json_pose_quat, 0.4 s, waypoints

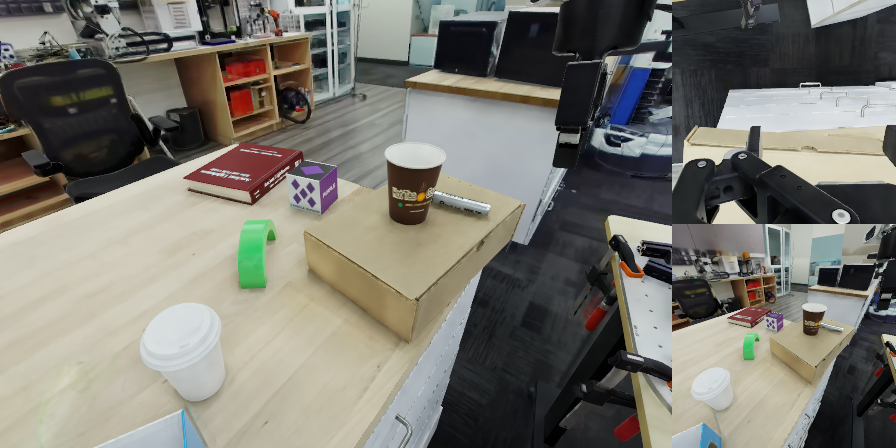R 324 142 217, -12 18 -98, 18 97 16, 88. Camera 390 595 388, 41 -71 -57, -88 -48 -3
{"arm": {"position": [0.324, 0.142, 0.217], "rotation": [0.069, -0.085, -0.990, -0.084], "gripper": 0.088}}

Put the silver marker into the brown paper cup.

{"arm": {"position": [0.409, 0.079, 0.218], "rotation": [-0.141, -0.024, -0.990, 0.004]}}
